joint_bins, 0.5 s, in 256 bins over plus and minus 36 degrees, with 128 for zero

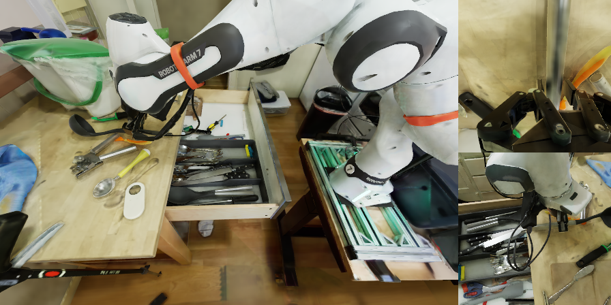R joints 5 47 -15 -74 16 137 -13, 820 -82 22, 31 -3 -95, 3 100 -2, 36. Camera 507 336 431, -3 -65 -76, -100 -2 6

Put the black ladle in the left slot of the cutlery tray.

128 128 128 128 128 128 128 104
